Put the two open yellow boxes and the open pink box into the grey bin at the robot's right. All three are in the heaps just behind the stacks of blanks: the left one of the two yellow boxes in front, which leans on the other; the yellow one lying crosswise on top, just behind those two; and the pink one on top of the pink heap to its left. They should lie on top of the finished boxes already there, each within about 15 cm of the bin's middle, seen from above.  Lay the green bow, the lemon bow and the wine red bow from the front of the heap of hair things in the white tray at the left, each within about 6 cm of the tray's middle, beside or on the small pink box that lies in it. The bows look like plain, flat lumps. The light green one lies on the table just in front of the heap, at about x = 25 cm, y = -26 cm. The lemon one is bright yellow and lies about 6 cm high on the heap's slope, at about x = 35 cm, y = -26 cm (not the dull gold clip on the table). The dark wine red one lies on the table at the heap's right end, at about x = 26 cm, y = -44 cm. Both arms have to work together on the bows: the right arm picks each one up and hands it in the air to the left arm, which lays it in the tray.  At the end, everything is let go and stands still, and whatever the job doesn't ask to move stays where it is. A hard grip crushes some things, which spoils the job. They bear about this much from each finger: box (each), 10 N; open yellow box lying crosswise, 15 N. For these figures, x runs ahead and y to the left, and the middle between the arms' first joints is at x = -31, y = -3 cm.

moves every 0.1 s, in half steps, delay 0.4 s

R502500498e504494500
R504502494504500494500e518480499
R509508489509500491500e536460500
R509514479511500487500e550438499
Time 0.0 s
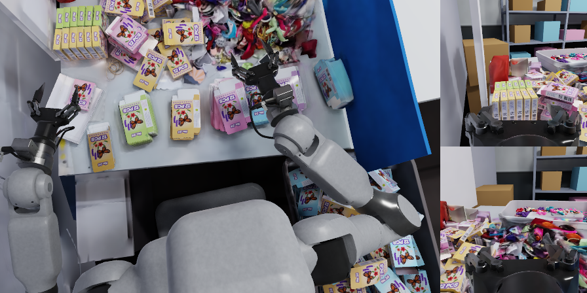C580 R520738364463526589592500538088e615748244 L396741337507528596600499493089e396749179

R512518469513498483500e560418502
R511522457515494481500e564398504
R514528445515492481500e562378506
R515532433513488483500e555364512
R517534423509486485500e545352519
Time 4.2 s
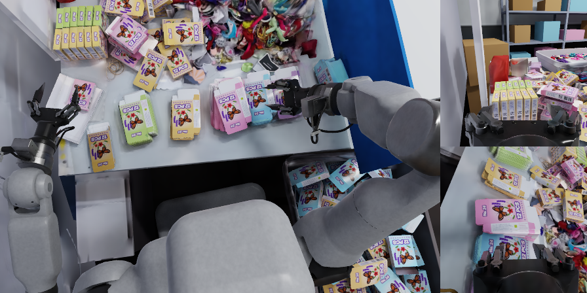C580 R534753332442578524477456587047e578615271 L396741337507528596600499493089e396749179

R490504584489470479500e483554571
R492506584489470479500e495566572
R488508583489474481500
R487514579489474481500
R485526567487474483500e473598576
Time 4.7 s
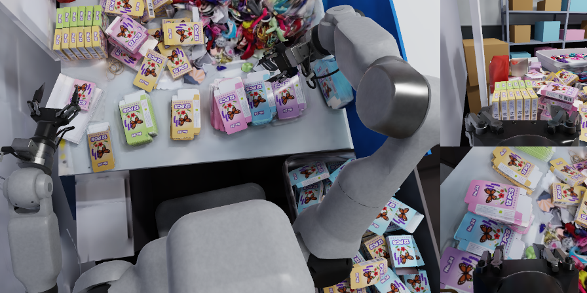C580 R532755348453588501449472581047e571622285 L396741337507528596600499493089e396749179

R486538561487476485500e481614573
R485546541493486491500
R485546521498494498500
R492540505e511540515
R496524504e527530510
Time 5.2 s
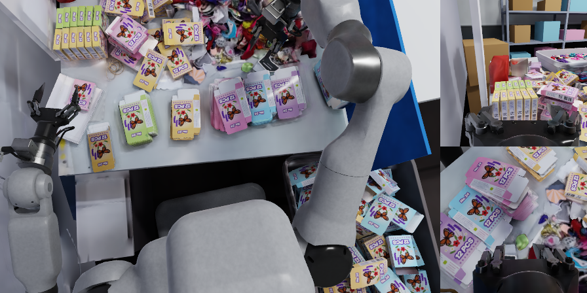C580 R530759363473594478426494567047e564641304 L396741337507528596600499493089e396749179

R492516497
R492518493
R495520490
R499518492e524518504
R498516494e530522504
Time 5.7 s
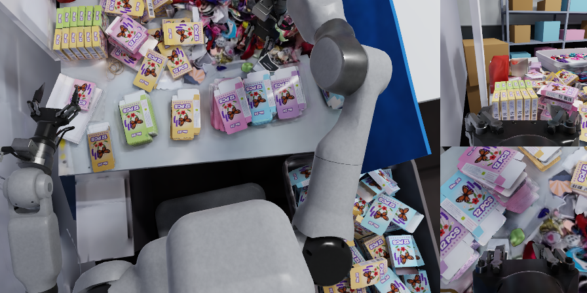C580 R528769368478594473421500562047e564657311 L396741337507528596600499493089e396749179

R494514494
R495514492
R496514494
R498510496e514514503
R500506498e514512501
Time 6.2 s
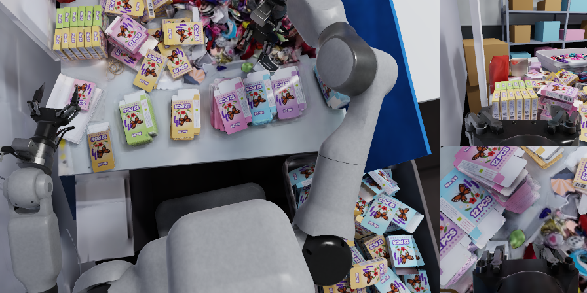C580 R527773367478594473421499562047e568659312 L396741337507528596600499493089e396749179

hold
hold
hold
hold
R500506498
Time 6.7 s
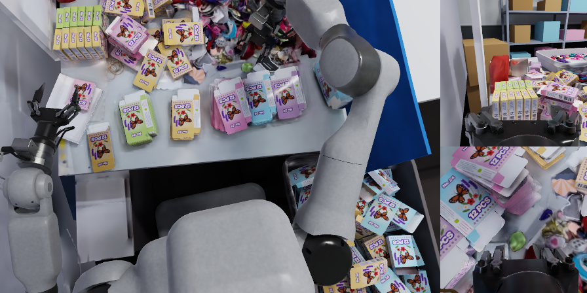C580 R526775366478594473421499562047e570661312 L396741337507528596600499493089e396749179

R498510494
R498510494
R498512496
R498514496e516518503
R498514496e520520501
R494512496
R494512496
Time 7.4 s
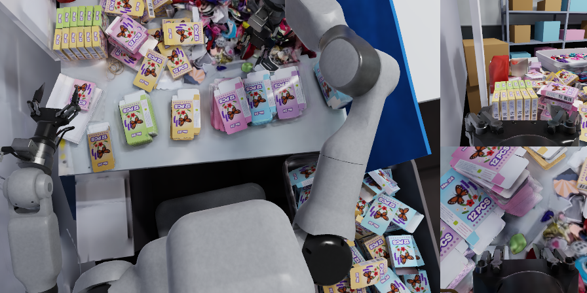C580 R525777365478594473421499562047e570661312 L396741337507528596600499493089e396749179

R496510496
R498508498
R498508498e514516501
R498508498e516518501
R496506498
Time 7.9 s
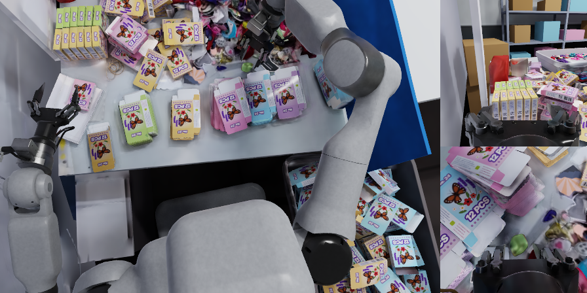C580 R525780364478594473421499562047e572664313 L396741337507528596600499493089e396749179

R496506498
R498508498
R498508498
R498508498
R500500500
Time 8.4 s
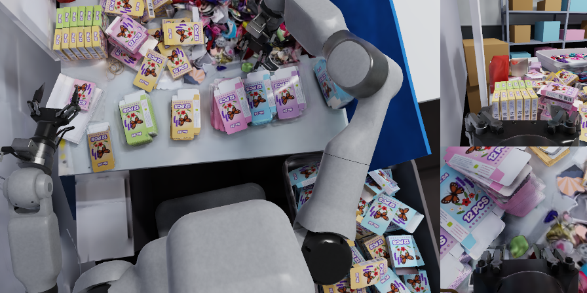C580 R524782363478594473421499562047e574666313 L396741337507528596600499493089e396749179

hold
R500498500
R500496498
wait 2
R502500504500500500494
R501500508500500500494
R500500506500500500488
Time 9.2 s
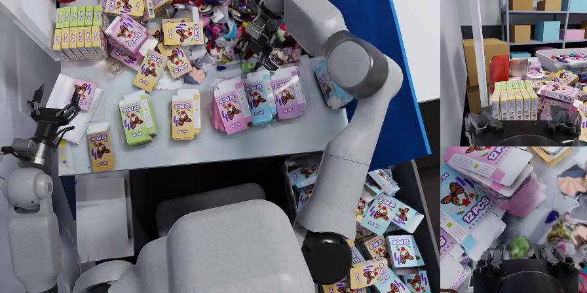C580 R524782363478594473421499562047e574667313 L396741337507528596600499493089e396749179

R498500502500500500488
R498498500500500500488
R498498500500500500488e514512499
R500488504500500500488e516508497
R504478506500500502494
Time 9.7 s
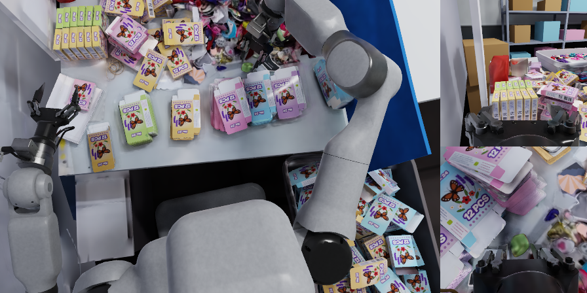C580 R525783364478594473421500562037e574667313 L396741337507528596600499493089e396749179

R509458515500500500494
R513442519502500500494
R507460516502500500504
R501486508
hold
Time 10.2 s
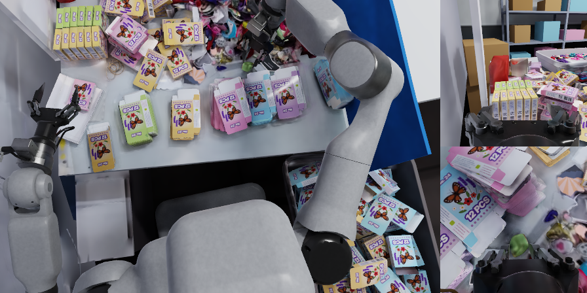C580 R525780364479594472421500561033e576668313 L396741337507528596600499493089e396749179

hold
hold
hold
hold
hold
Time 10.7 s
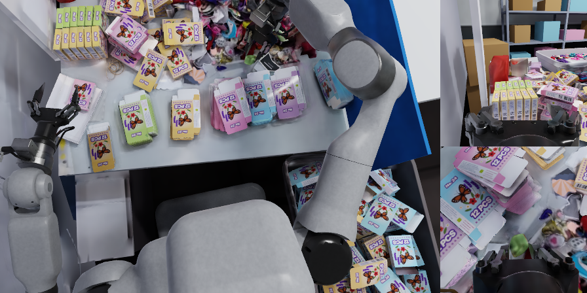C580 R527774366478594473421500561033e576666312 L396741337507528596600499493089e396749179

hold
R506486504 L516500503505508508500
R511474509 L534502506513516517500
R507464513 L544512505515520521500e473460480
R501460510 L548516505514522523500e471462484
R486464503500502504500 L550516503514522527500
R474468498500504506500 L550514505514522525500
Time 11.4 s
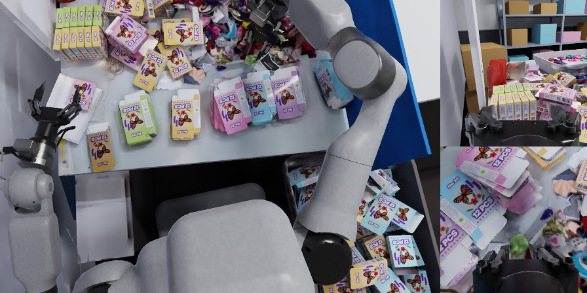C580 R527772366479594472421501561033e576665312 L399740337510524597599504489089e395748178

R468476494498504506500 L550512505514522525500
R465478490496502506500 L546510507516522527500
R463482489496502506500 L547508509516522527460
R460482491498502506500 L547508509514522527460
R462482491497502508500 L549506509516522527460
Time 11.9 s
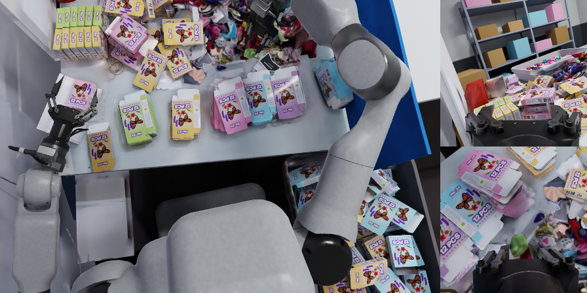C580 R525764368476593472422499563033e577663311 L411741339524513596592529473089e390741176

R461482489497502508500 L547504511516520527466
R461484489495502508500e484486501 L547506511514520529477
R459484489495502508500e480486501 L549502511514520529489
R464486494498502506500 L549500511516520529500
R464486494497504508500 L549500511516520529500
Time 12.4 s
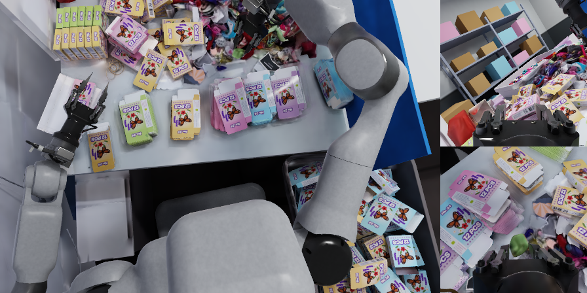C580 R517760366471591470424497564033e576662311 L422742341539506592577553463047e387740181

R459486489497504508500 L547498511514518531500
R459486489497502508500 L549496511514518531500
R457486489497502508500 L549492509514518531500
R459486489495502510500 L547492509512516531500
R461486487495502510500 L548490505512516533500
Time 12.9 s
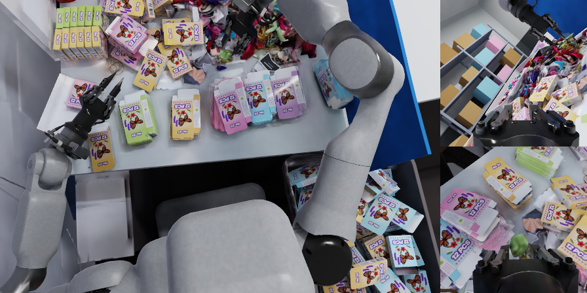C580 R507756363464588468426494567033e573660311 L436743343555507583549578461025e384741190

R461488489495502508500 L550486503512518533500
R459488489495502508500 L548486501512518533500
R459488489495502510500 L544486501512516533500
R460488491497504510500 L542486499512516533500
R460488491497504510500e490492499 L540484497512516535500
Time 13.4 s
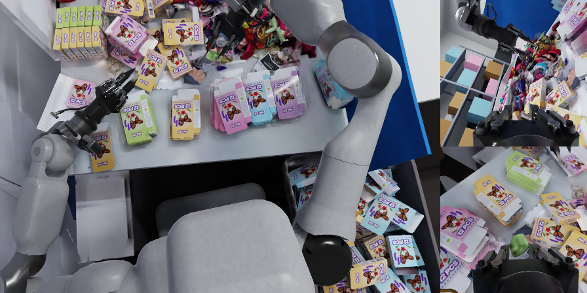C580 R497752360457584466428491569033e571660312 L448742345563516576518592465025e382740200

R461488487495502510500e488494501 L538484495512516535500
R463488489495502510500 L537484490512516535500
R461488489495504512500 L536490496510514535500
R461488489495504510500 L538494503510512533500
R474494492496502506500 L528494504507508518500
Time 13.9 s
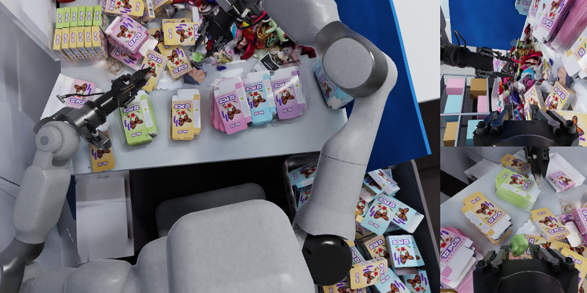C580 R487749358449579464431488571033e570661312 L458740345566530569485595474025e380738209

R482496495498502504500 L522500507502504504500
R486496497498502504500 L517508513
R486494495 L517510513
R488496497500500504500 L511508513
R488496497500502504500 L509506511
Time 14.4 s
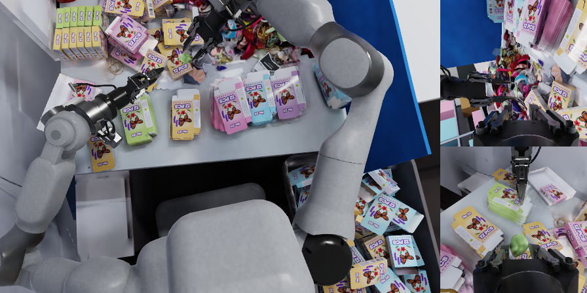C580 R479747356443574463434486573033e569662313 L465739345564541565460590483025e380737218

R488496495498502504500 L509506511
R490496495 L511506511502500502500
R490496497498500504500 L509506511
R494498500 L506504506
L502500502
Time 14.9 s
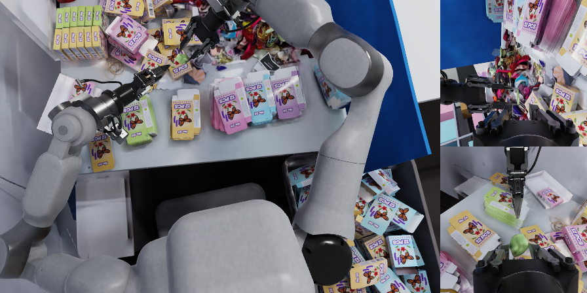C580 R477746355441572463435485574033e569662313 L469741348564541565460590483025e382739222

hold
hold
hold
hold
hold
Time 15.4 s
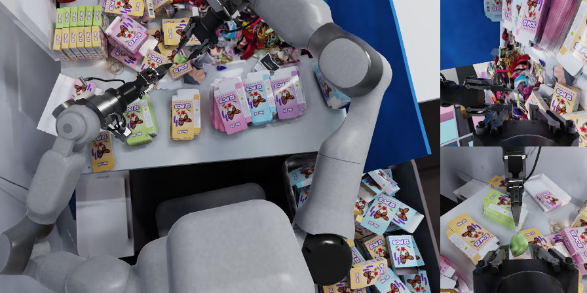C580 R475746355440570462435484575033e569663313 L470742349564541565459590484025e383741224

hold
R500500500500500500506 L511506513
L520512523
L520514523
L515510519
L511508517
L509508515
L509508513
L507508513
L507506511
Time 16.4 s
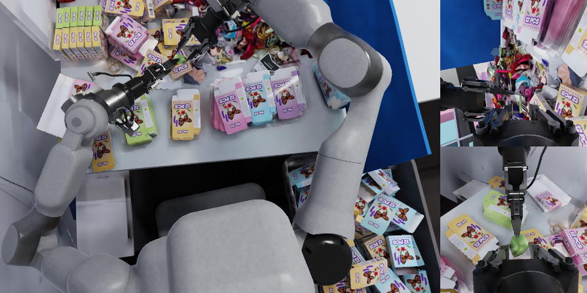C580 R475746355440570462435484575033e568663313 L474743353564541565459590484025e386743228

L505506508
L504504506498500500494
L502504504498500500494
L500502504500500500488
L498502502500500500489
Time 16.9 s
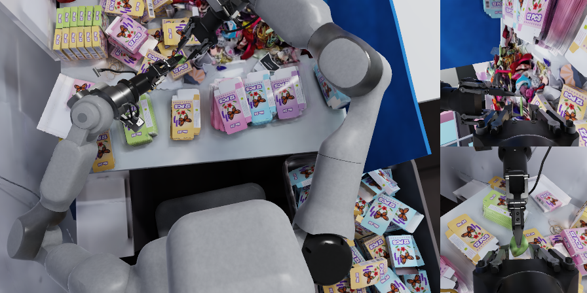C580 R475746355440570462435484575033e568663313 L477745356564541565459590484025e389745231

L498500500500500500491
L500500500500500500493
L498500500500500500495
L498500500500500500495
hold
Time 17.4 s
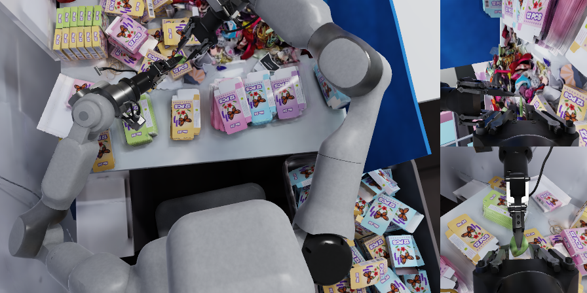C580 R475746355440570462435484575033e568663313 L477745357564541565459590483011e389745232

hold
hold
R500500500500500500514 L500498500500500500504
R502500500500500500514
R517498513500500500510 L485488483
R532494528 L470478468
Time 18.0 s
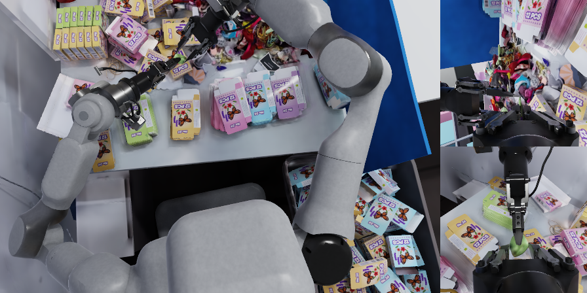C580 R475746355439570462435484575033e568663313 L477746357564541565459590483002e389745232

R542492537500510494500 L452482463500492502500
R542494535501518488500 L446490464498486502500
R540496527499522484500 L444500466494476502500
R537498521499526482500 L440506474494466502500
R533498516499526482500 L448512474492466501500
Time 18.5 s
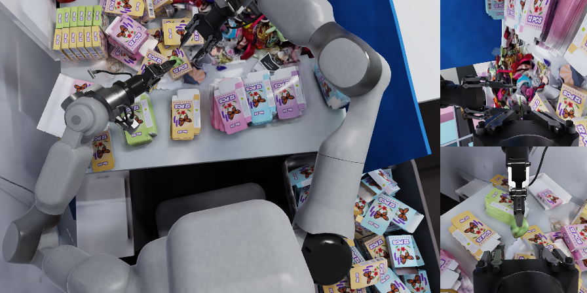C580 R479745358440571462435485575045e569663313 L473742353564541565460590483002e386743228

R531496514499526484500 L447516476492466501500
R531500514501526484494 L447514478492464499500
R531500514501528482494e503456478 L447516478490464499500
R529500512501526482489e497456478 L447516478490466499500
R529500512501526482491 L443516478490466497500
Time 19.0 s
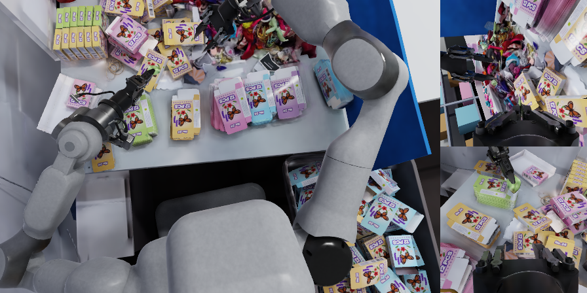C580 R489745364444579474452495588045e573656309 L458742347545544578466589469002e381739215

R527502512501528484494 L439518476488466497500
R527502512501528484500 L439518476488466497500
R529502512503526484500 L439516476488470497500
R527502514503526484500 L440516474488472495500
R527502512503526484500 L436514474488472495500e509512485
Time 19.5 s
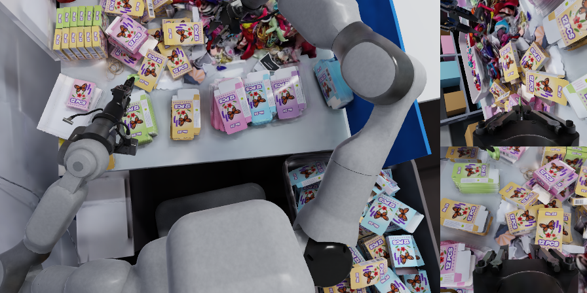C580 R496745369452587487473499596034e575647305 L445745343521550584479586454002e380739210

R529504514503526482500 L438516470490476497500e515522481
R533504518503528482500 L442516470490478495500
R533506520503528482500 L440520468490478495500
R536508524505526482500 L440520470490478495500e510510475
R536508526505524482500e452476493 L440524466490480495500e514516475
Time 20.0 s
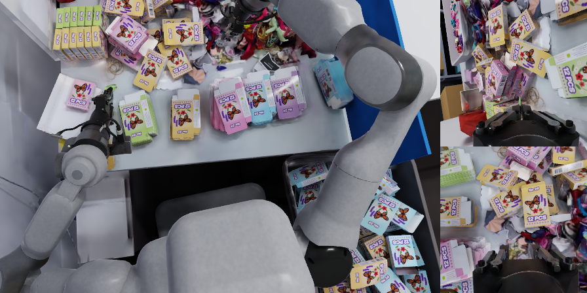C580 R505746373465594501501499600033e574640301 L427749336498559581497581441002e380738207

R538512533503524482500e438480498 L444524470490482495500
R545512543503524478500 L442528468490482497500
R543516549503520480500 L440532468490482497500e514512471
R535518548503516482500 L444538466490484495500e520520469
R522510532503510490500e453508509 L467526482494490496500
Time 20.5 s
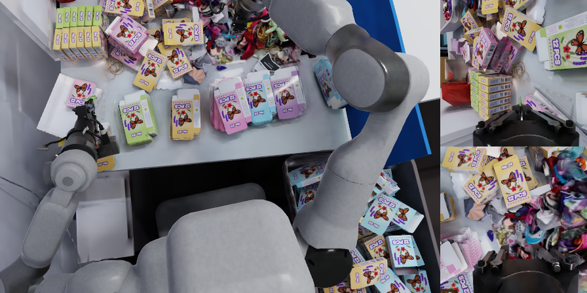C580 R513748379482598510524494597033e567636299 L412753329486565575511576436002e383741200

R514510527501506492500e449510509 L477532488496494498500
R520514533499506488500 L477538490
R516516533499506488500 L477542486496496500500e532532476
R511508521500504494500 L487526491e531534490
R503510510 L496526496
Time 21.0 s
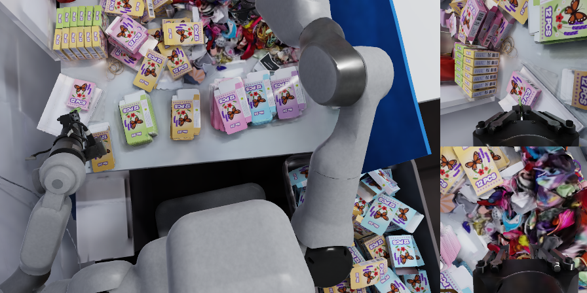C580 R521752388498599514536488593033e555638302 L401759323479570569520572433002e385743194

R504516504e486506503 L494524498
R504520502e484508503 L494528496
R504514504 L494522496e527524492
R502512504500502498500 L494520496e530528494
R500512502 L498522496
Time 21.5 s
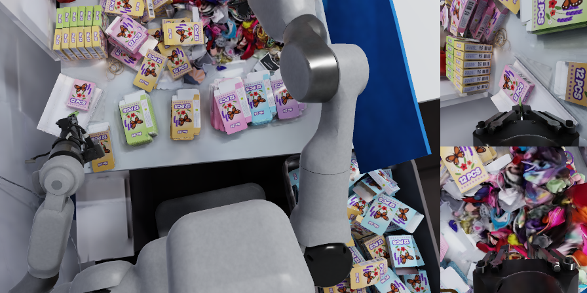C580 R524754393505599513538486592033e548642305 L397765321478570568521571433002e390747191

R500514502 L496522496
R502512502 L496518498
R502508502 L498512498e514512497
L498508498e514512499
L500506498
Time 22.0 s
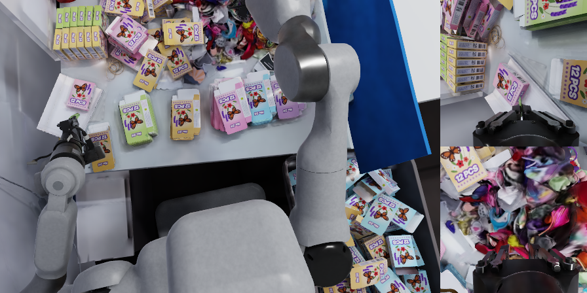C580 R524758393505599513539486591033e546644306 L396769321478570567521571433002e394751189

L498504496
L500504496
L500506498
L500504498
hold
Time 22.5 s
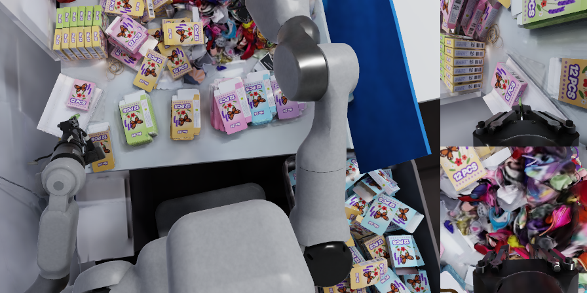C580 R524760393506599513539486591033e546645306 L396771321478570568521571433002e396753188

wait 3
R498504498 L500506504
R498510496 L499510508
R499514492 L499510512
R499510492 L497504510
R498510496 L500506506e518516503
R500512498 L500510504e522518501
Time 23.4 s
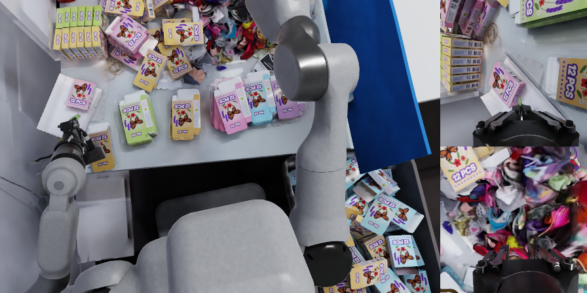C580 R524760394505599513539486591033e546645306 L396772321478571567522570432002e396753188

R500516498 L500514504
R500508498 L498508502
R498508498 L500510502
R498510498 L500512502
R500512498 L500516500
